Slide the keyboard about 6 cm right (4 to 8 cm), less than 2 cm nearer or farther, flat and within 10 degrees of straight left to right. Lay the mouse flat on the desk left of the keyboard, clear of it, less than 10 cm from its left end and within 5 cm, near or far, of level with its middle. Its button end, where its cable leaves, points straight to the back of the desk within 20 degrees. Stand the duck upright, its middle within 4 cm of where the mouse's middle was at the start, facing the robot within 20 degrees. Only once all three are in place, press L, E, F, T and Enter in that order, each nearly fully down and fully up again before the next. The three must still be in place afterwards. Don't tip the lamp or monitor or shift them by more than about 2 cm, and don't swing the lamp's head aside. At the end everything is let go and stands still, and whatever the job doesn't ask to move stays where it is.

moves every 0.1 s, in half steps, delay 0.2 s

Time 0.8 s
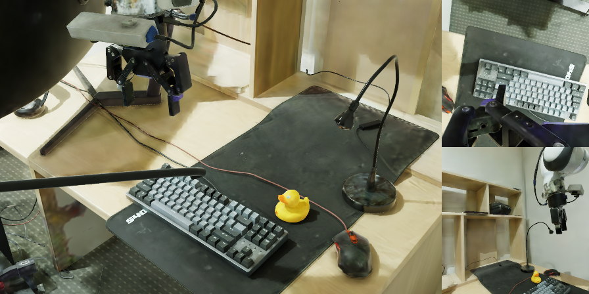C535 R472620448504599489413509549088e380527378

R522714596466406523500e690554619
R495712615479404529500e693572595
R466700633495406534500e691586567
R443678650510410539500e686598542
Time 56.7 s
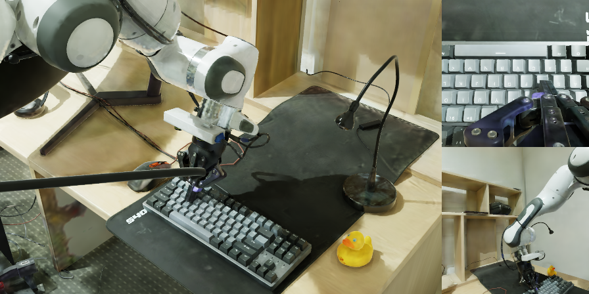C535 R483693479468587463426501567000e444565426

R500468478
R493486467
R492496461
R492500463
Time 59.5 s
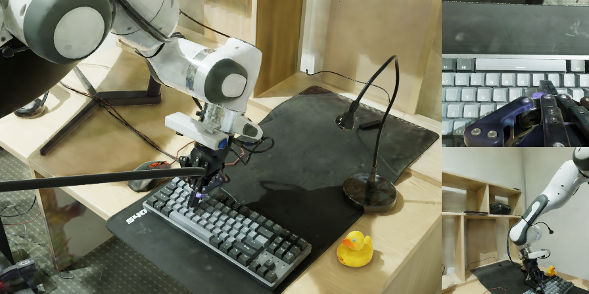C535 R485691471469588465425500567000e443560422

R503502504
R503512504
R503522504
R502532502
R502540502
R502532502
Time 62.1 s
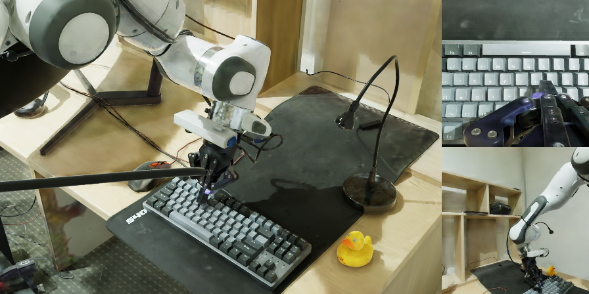C535 R490690474469589467426500567000e444562422

R505498495
R503500495
R504502497
R504502497
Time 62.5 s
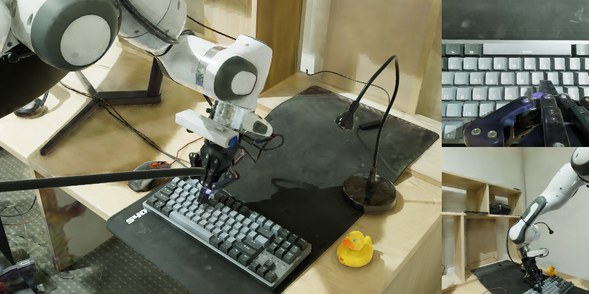C535 R490690474469589467426499567000e445563423

R504502497
hold
hold
hold
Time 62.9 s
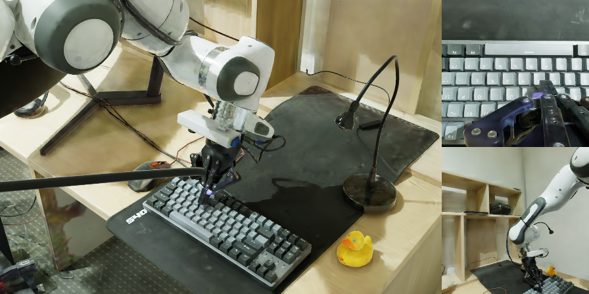C535 R491691473468588465426499567000e445564423

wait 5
R498508500
R498518500
R500530500
R500538500
R502532502
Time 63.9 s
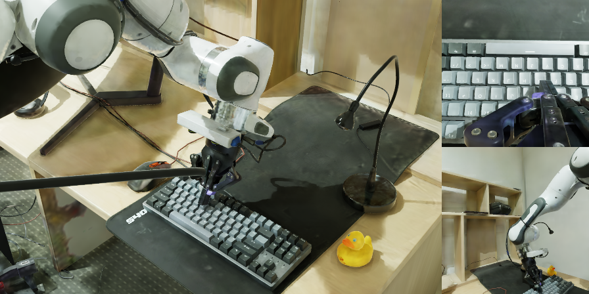C535 R491691473468588464425500566000e445564423

R505524505
R506522507
R506522507
R506522507
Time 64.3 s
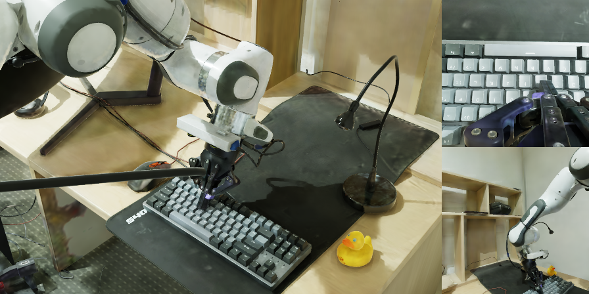C535 R490693473468587464425500566000e446565424

R506522507
R506486507
R506450507
R509448502
R509448494
R521460465
R535472442
R543480430
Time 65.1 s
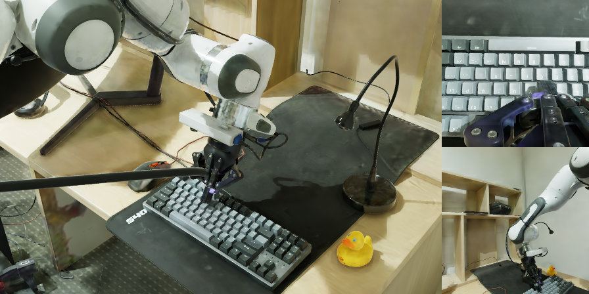C535 R492690474469588465425501566000e445564423

R549484421
R551484420
R546484427
R546486434
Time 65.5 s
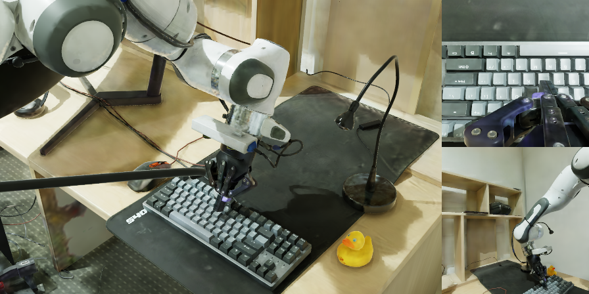C535 R500689465470588464426502567000e447564420

R543486440
R539488449
R532490457
R523492471
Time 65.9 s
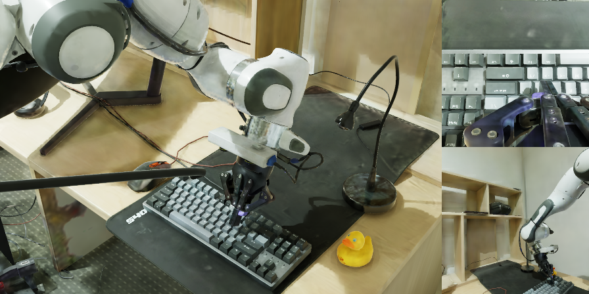C535 R507689455469588464426502567000e449564417

R518498476
R514502481
R513504483
R513504483
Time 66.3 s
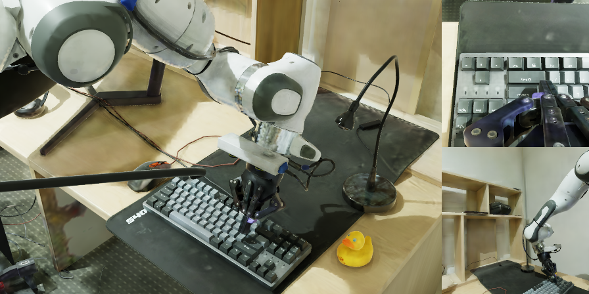C535 R512689450469588464426502567000e450564415

R513504485e512506481
R515504485
R514504487
R511502492
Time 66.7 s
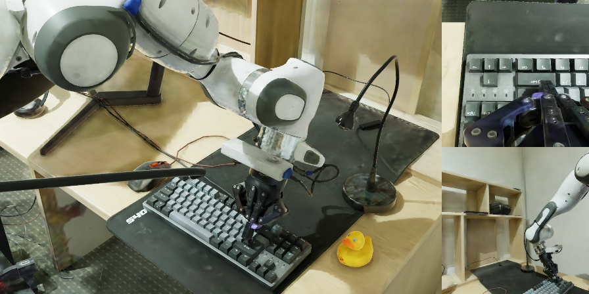C535 R513691447470588463426502567000e451566415

R505498497
R502494502
R501492504
R499492504
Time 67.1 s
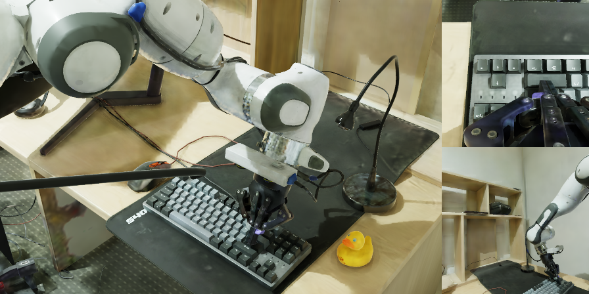C535 R515692445469588463426502567000e453567414

R499492504
R500494500
R500494498
R498496498
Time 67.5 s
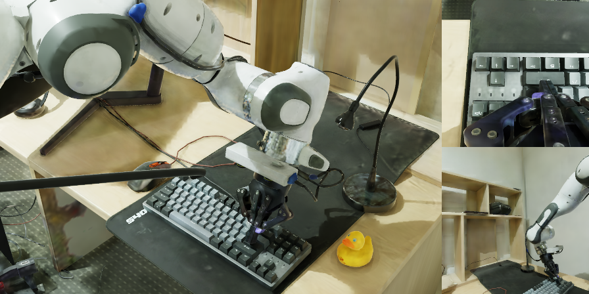C535 R515692446469588464425501567000e453567413

R498496498
R496496499
R496496499
R496496499
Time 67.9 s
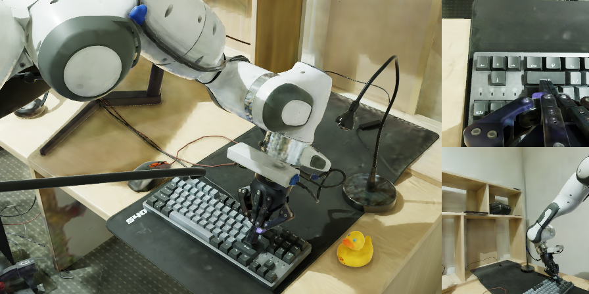C535 R515691446469588465425500567000e453567412

R498496498
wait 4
R500508500
R500518500
R500528500
R498540500
R500538500
R502532502
R505526503
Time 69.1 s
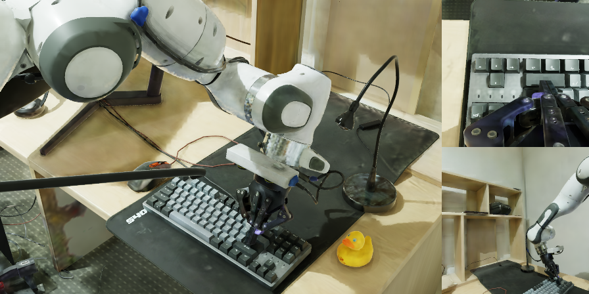C535 R515692445468588464425500566000e453567412

R507522505
R507522505
R507522505
R507486505
R507450505
R491422504505502493514
R472400502508502490510
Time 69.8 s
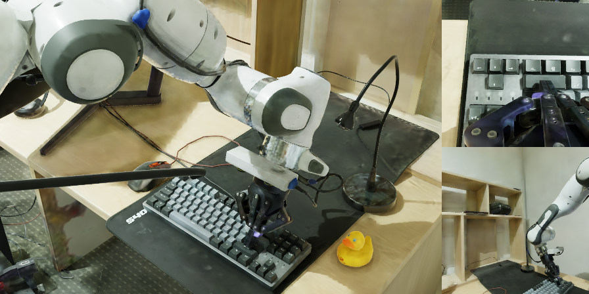C535 R514693445468587464425500566000e454568413

R444394497517502484533
R419398494525502481524
R401406487530504478540
R394410479534504475539
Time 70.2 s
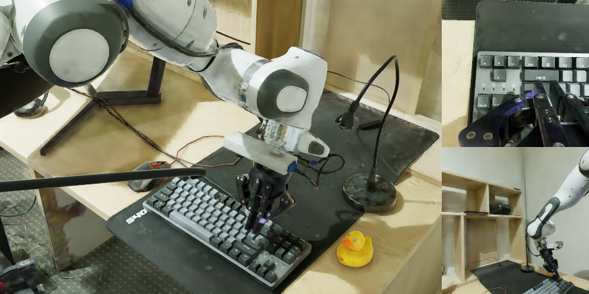C535 R515684447474591468425501566017e448559410

R390414473533504473540
R390416471533502473540
R410436471525502481538
R433456473514500489529
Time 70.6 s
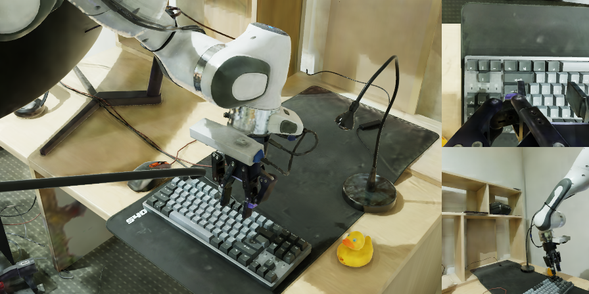C535 R506673449487598484425501567054e434543402

R457472478507500494520
R473484487506500499511
R482490493
R485490495
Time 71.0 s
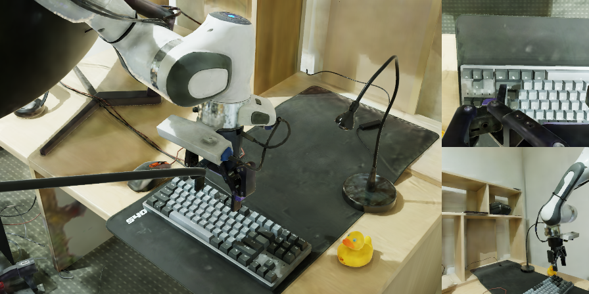C535 R499668446494599490426502567086e422534398

R489490494
R491488498
R496492499
R498494500
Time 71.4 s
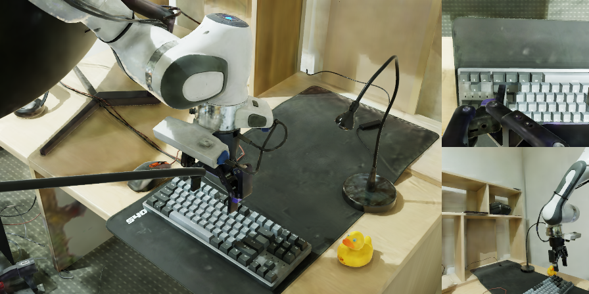C535 R497667445493599492426500567087e420533397

hold
hold
hold
hold
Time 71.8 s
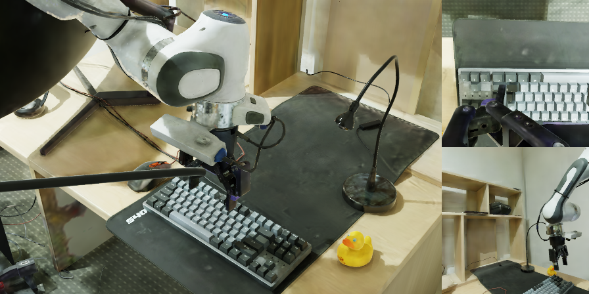C535 R496666445493599493426500567087e418533396

hold
hold
hold
hold
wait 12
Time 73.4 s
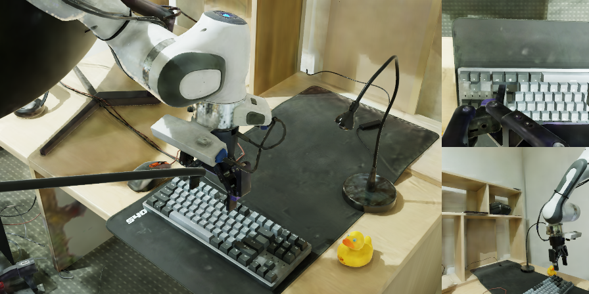C535 R496666445493600493426500567087e419533397

done
